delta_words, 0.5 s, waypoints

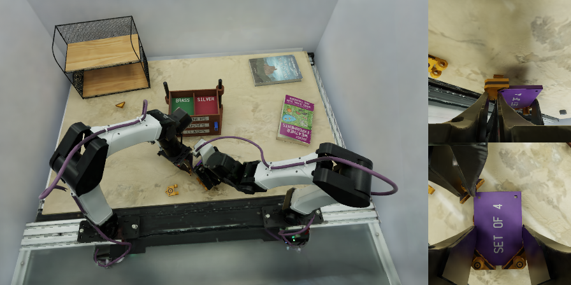R -31 852 334, -59 64 50, 64 -1 77, 60. L -99 848 342, 16 98 -12, 63 -1 77, 11. Camera 902, -1 88 47, 100 1 0

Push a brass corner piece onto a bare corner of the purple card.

R left 6 up 4 tipleft 2 close 41 L right 17 away 3 tipright 1 close 11
